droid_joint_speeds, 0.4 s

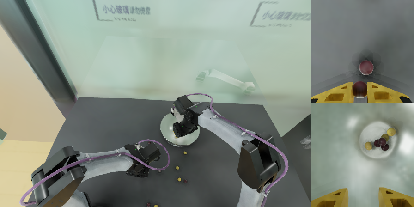R joints 33 111 91 -56 0 6, 355 -82 116, 21 13 -97, 45 -89 -2, 24. L joints -52 92 49 -42 -9 -44, 185 115 31, 17 2 -99, -12 -99 -4, 8. Camera -74 36 826, 65 2 -76, 5 -100 2

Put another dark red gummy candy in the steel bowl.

[0.46, -0.70, -0.70, 0.12, 0.01, 0.05, 0.74, 0.40, -0.11, 0.45, -0.34, 0.04, 0.25, 0.96]
